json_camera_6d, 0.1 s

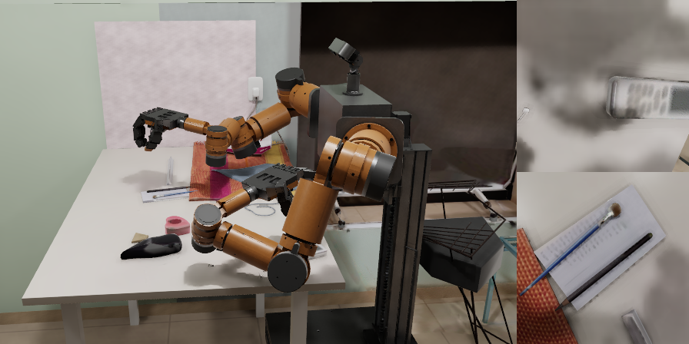R -435 -99 2086, -30 93 22, 46 35 -81, 51, tips -96 -74 149, -104 -125 152, -80 -144 151, -38 -90 41, -19 -109 34. L 135 118 1615, 45 86 25, 29 -41 87, 132, tips -93 54 163, -166 194 133, -142 216 129, -37 91 42, -19 109 34. Camera 820, 0 -94 -34
{"right": {"position": [-0.435, -0.099, 2.086], "rotation": [0.832, 0.144, 0.536, 0.464, 0.350, -0.814], "gripper": 0.051, "thumb": [-0.096, -0.074, 0.149], "index": [-0.104, -0.125, 0.152], "middle": [-0.080, -0.144, 0.151], "ring": [-0.038, -0.090, 0.041], "little": [-0.019, -0.109, 0.034]}, "left": {"position": [0.135, 0.118, 1.615], "rotation": [-0.844, 0.319, 0.431, 0.289, -0.408, 0.866], "gripper": 0.132, "thumb": [-0.093, 0.054, 0.163], "index": [-0.166, 0.194, 0.133], "middle": [-0.142, 0.216, 0.129], "ring": [-0.037, 0.091, 0.042], "little": [-0.019, 0.109, 0.034]}}

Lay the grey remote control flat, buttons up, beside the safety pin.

{"right": {"position": [-0.436, -0.099, 2.086], "rotation": [0.832, 0.144, 0.536, 0.464, 0.349, -0.814], "gripper": 0.050, "thumb": [-0.096, -0.074, 0.149], "index": [-0.104, -0.125, 0.152], "middle": [-0.080, -0.144, 0.151], "ring": [-0.038, -0.091, 0.042], "little": [-0.019, -0.109, 0.034]}, "left": {"position": [0.134, 0.120, 1.614], "rotation": [-0.861, 0.329, 0.388, 0.241, -0.408, 0.881], "gripper": 0.106, "thumb": [-0.094, 0.059, 0.160], "index": [-0.146, 0.175, 0.146], "middle": [-0.123, 0.197, 0.142], "ring": [-0.037, 0.091, 0.042], "little": [-0.019, 0.109, 0.034]}}
